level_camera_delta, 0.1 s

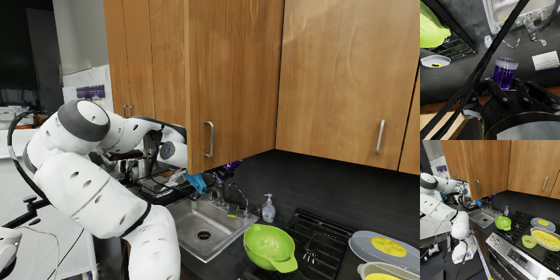R 84 336 889, 68 47 56, -54 -21 82, 49. Camera 722, 0 20 98, 100 0 0

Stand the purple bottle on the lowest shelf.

R495470499507501494461
